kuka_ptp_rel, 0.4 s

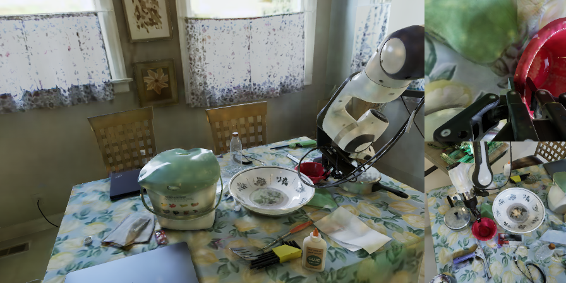R joints -40 35 -3 -112 72 164 -5, 484 -474 51, 48 -13 -87, 84 -21 49, 13. Camera 160 554 629, 64 -68 -37, -75 -66 -7

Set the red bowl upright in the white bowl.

PTP_REL {A1 3.05, A2 -8.79, A3 -2.84, A4 -3.81, A5 -10.66, A6 -6.75, A7 3.71}
GRIP(0.0)
